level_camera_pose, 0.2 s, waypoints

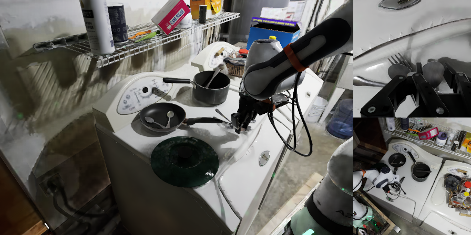R 267 508 635, 0 100 0, -84 0 -54, 37. Camera 548, 1 58 81, 100 -2 0
R567627409500600500416500446037

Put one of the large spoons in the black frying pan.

R562612409500600500416500446000
